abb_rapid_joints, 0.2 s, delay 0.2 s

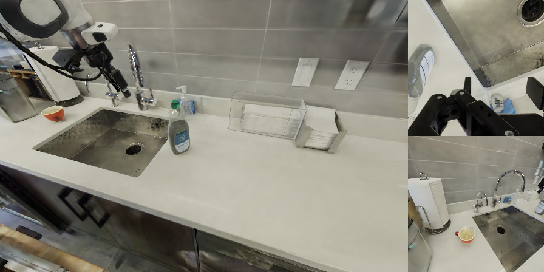R joints -15 -7 2 -139 -6 149 19, 530 -128 244, 26 -12 -96, 47 88 2, 70. Camera 71 -579 482, 75 24 -61, 30 -95 -2
MoveAbsJ [-14.6,-7.2,1.6,-139.0,-5.7,149.3,19.4], vmax, fine, tool0;
g_MoveTo 70.2;

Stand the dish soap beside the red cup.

MoveAbsJ [-17.6,-6.2,-3.1,-136.3,-4.2,148.7,12.9], vmax, fine, tool0;
g_MoveTo 69.8;
